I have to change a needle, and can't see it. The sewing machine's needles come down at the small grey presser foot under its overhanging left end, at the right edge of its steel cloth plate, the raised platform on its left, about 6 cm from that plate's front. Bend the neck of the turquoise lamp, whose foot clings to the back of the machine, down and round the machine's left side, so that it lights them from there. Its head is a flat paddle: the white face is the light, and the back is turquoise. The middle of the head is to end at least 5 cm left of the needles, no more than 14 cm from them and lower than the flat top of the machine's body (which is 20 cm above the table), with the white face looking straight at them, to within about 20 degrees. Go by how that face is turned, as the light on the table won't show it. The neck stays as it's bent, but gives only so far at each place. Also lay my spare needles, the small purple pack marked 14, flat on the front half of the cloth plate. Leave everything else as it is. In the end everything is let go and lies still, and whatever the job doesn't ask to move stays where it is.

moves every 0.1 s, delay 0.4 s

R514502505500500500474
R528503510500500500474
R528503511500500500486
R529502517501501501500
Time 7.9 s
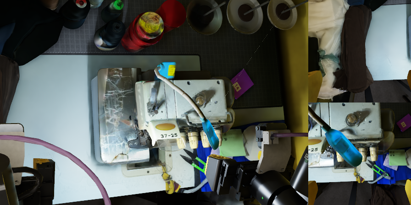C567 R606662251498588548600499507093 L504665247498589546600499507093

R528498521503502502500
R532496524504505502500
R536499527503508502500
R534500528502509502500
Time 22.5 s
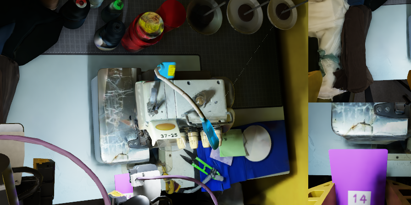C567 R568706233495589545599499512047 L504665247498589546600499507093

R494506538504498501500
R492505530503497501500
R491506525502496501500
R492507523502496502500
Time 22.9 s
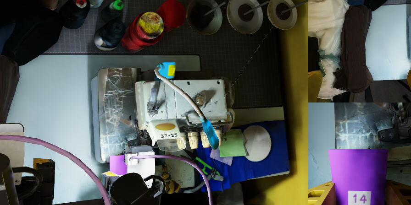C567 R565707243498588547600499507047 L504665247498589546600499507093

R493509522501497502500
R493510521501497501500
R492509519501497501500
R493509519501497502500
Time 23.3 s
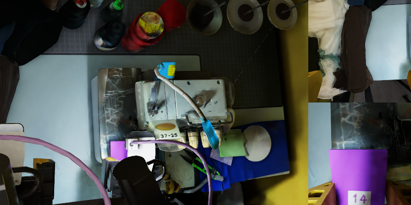C567 R566707249498588548600498506047 L504665247498589546600499507093

R494509518502497502500
R494510517501497502500
R493509514501497501500
R493509512500497501500
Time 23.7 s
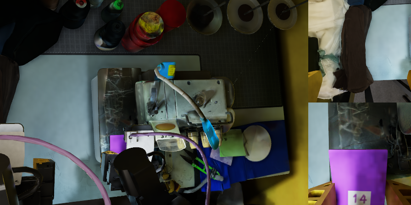C567 R566709252499588548600498506047 L504665247498589546600499507093

R494508511
R494508510
R494507510
R494507510
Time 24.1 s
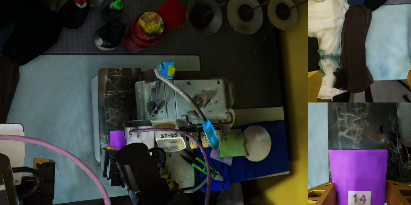C567 R566710254498587549600499506047 L504665247498589546600499507093

R495506508
R496502506
R497501504
R499501501
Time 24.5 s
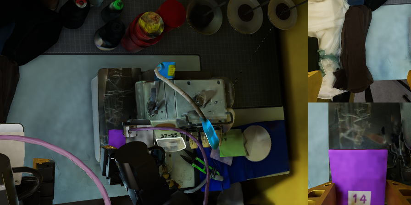C567 R565711255497587549600499507047 L504665247498589546600499507093

hold
hold
R501502499
R501501499
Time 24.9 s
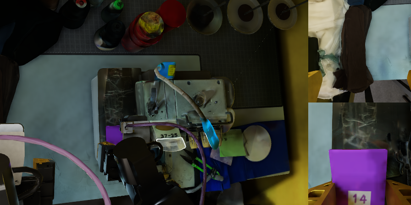C567 R564711257496587549600500509047 L504665247498589546600499507093

R501501499
R501501499
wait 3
R501501499500500500515
R501501499500500500515
R501501499500500500509
hold
hold
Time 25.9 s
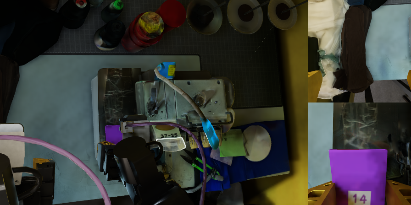C567 R564711257495587549600500509049 L504665247498589546600499507093

hold
R499492492
R499484485
R499471473502497503500
R500459463505494506500
R507449455508490510500
R515451449508487511500
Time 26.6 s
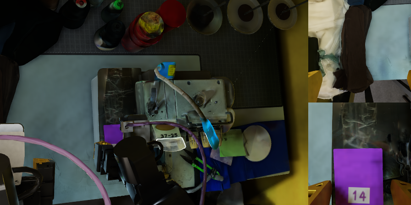C567 R564711257495587549600500509061 L504665247498589546600499507093

R529464454506484510495
R538474463504483508495
R538485474502483506492
R527490478501480506492
